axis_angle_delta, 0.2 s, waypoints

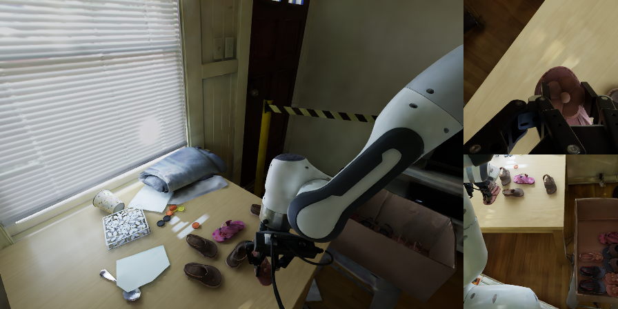R 435 420 150, -15 20 -97, 55 83 8, 38. Camera 176 702 754, 73 -45 -52, -51 -86 3

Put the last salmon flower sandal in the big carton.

position: 1.3 -5.7 1.4; rotation: 0.08 -0.53 0.85 7.6; gripper: 0.0
